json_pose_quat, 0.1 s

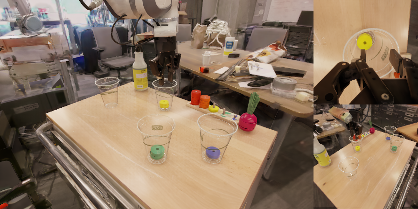R 702 79 115, 3 0 -100, 100 -9 3, 44. Camera 216 -332 355, 64 61 -47, 68 -73 -2
{"arm": {"position": [0.702, 0.079, 0.115], "rotation": [0.008, 0.739, 0.674, 0.011], "gripper": 0.044}}

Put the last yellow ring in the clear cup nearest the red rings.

{"arm": {"position": [0.711, 0.042, 0.141], "rotation": [-0.001, 0.739, 0.674, 0.000], "gripper": 0.049}}
